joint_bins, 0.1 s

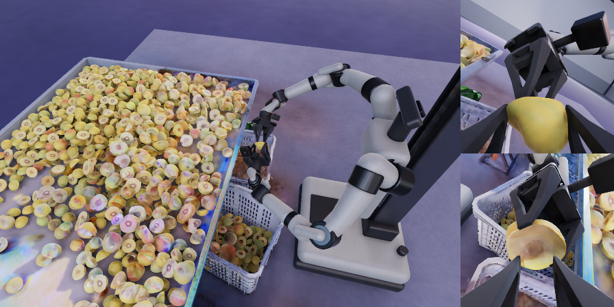R joints -62 56 -75 -79 39 -45 -57, 443 -120 496, -2 89 -46, 88 23 41, 31. L joints -26 33 -43 -96 65 10 -57, 443 -87 495, -4 -98 21, -86 14 48, 56. Camera 381 799 1399, 15 -66 -74, -97 -22 1

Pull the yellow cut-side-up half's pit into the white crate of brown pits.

128 127 127 127 127 129 130 90 128 128 128 128 128 128 128 152
